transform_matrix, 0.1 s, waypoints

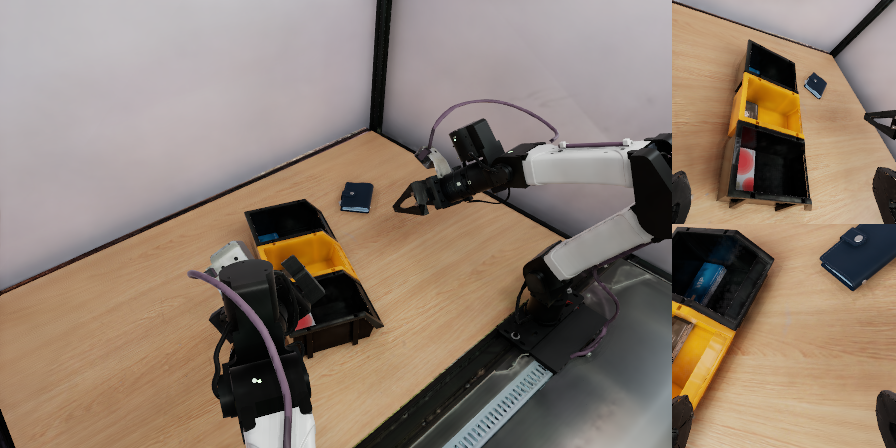R 304 -244 136, 70 34 -63, 14 -93 -35, 93. L 204 169 256, 73 -57 -37, -33 -77 55, 93. Camera -245 431 796, 58 -50 -64, -65 -76 0
right matrix: 0.702 0.135 0.699 0.304 -0.160 -0.926 0.341 -0.244 0.693 -0.351 -0.629 0.136; gripper: 0.093
left matrix: 0.596 -0.329 0.733 0.204 0.280 -0.770 -0.573 0.169 0.753 0.546 -0.366 0.256; gripper: 0.093

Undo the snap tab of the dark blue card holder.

right matrix: 0.627 0.328 0.706 0.357 0.003 -0.908 0.419 -0.258 0.779 -0.261 -0.571 0.141
